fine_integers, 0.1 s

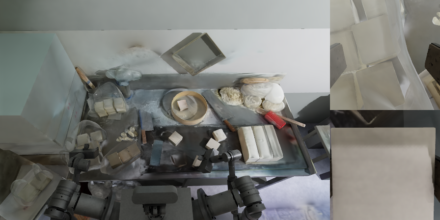R 274 -280 99, 18 33 -93, 87 -50 -1, 76. L 365 454 148, 54 2 -84, 2 -100 -1, 78. Camera -99 -24 1400, 52 -2 -85, -2 -100 1
27431,-28047,9930,-25112,-14501,-4806,7551,36487,45428,14760,-29947,-318,-8872,7786

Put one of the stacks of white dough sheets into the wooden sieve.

27507,-28059,11339,-25143,-14558,-4895,7324,36486,45428,14760,-29947,-310,-8885,7786
